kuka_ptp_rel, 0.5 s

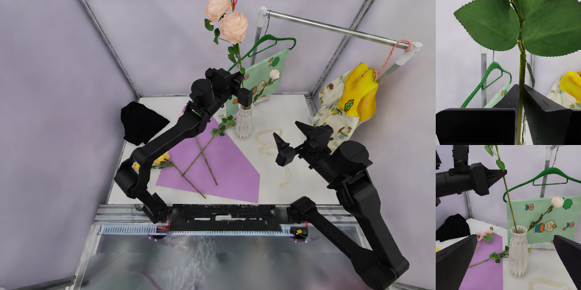R joints 29 32 56 -31 -1 0, 204 -191 391, 86 49 -11, 50 -87 -1, 86. L joints -42 96 87 19 0 0, 400 -52 452, 73 -66 17, -67 -75 0, 2. Camera -110 13 855, 49 3 -87, 1 -100 -3

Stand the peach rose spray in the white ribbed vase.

L: PTP_REL {A1 0.03, A2 1.73, A3 -3.73, A4 4.55, A5 0.06, A6 -0.13}
L: GRIP(0.0)
